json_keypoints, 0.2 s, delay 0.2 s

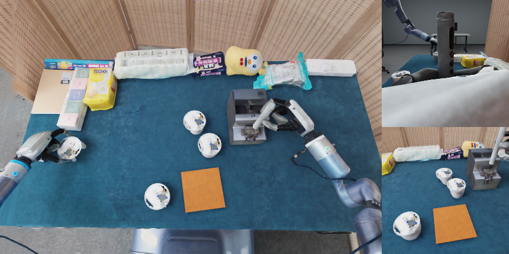R 494 -171 220, -9 100 3, 100 9 -1, 19, tips 1 98 119, -11 117 144, -13 82 82, -29 80 72, -47 77 73. L 375 485 76, 14 -63 -76, 97 23 -1, 85, tips -2 73 143, 11 149 154, 20 77 85, 31 83 75, 48 83 70. Camera 215 17 829, 35 5 -94, 9 -100 -1
{"right": {"points": [505.1, -289.9, 215.6, 474.7, -172.3, 219.9, 513.7, -168.7, 219.7], "thumb": [1.4, 98.2, 118.9], "index": [-10.6, 116.9, 144.0], "middle": [-13.3, 82.0, 81.8], "ring": [-28.9, 79.7, 72.4], "little": [-47.5, 76.9, 72.6]}, "left": {"points": [358.6, 560.1, 167.5, 426.4, 496.3, 75.5, 324.5, 472.7, 76.2], "thumb": [-1.7, 73.3, 142.9], "index": [10.9, 148.8, 154.2], "middle": [19.6, 77.1, 84.8], "ring": [30.6, 83.0, 74.6], "little": [47.6, 82.9, 69.9]}}

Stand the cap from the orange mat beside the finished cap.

{"right": {"points": [505.0, -290.0, 215.6, 484.1, -171.5, 219.9, 504.0, -169.7, 219.8], "thumb": [1.2, 97.9, 119.6], "index": [-10.6, 116.2, 143.8]}, "left": {"points": [356.5, 568.6, 159.3, 413.9, 503.1, 67.5, 336.3, 484.0, 67.5], "thumb": [-1.7, 73.0, 143.1], "index": [11.0, 148.5, 154.2]}}
